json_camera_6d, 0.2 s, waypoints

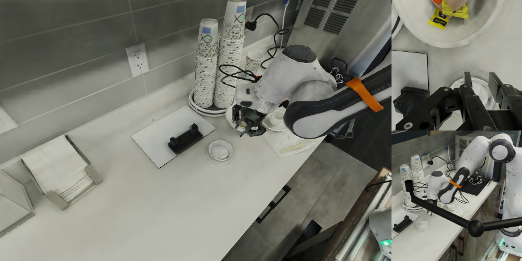R 162 1 720, -21 50 84, 66 71 -26, 28. Camera 620, 3 -67 -75
{"arm": {"position": [0.162, 0.001, 0.720], "rotation": [0.722, -0.500, 0.477, 0.660, 0.706, -0.259], "gripper": 0.028}}

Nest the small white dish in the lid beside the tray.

{"arm": {"position": [0.155, 0.033, 0.690], "rotation": [0.735, -0.494, 0.465, 0.639, 0.734, -0.229], "gripper": 0.028}}
